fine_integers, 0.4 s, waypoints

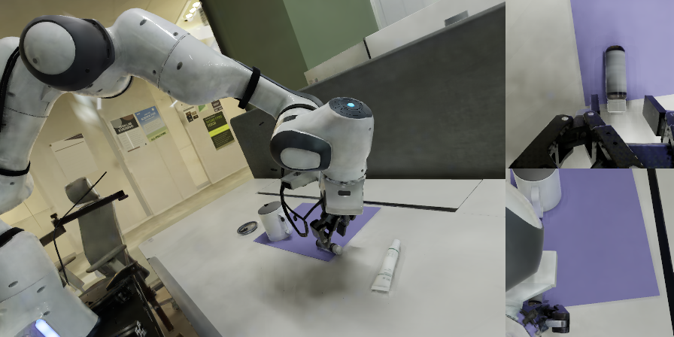R 578 -212 51, 4 50 -86, 100 -9 -1, 49. Camera 180 -693 407, 48 86 -19, 77 -51 -39
57800,-21244,5131,-20191,-18352,-5315,4868

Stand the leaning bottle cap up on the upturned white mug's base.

58032,-19096,2013,-20079,-18514,-5360,4912
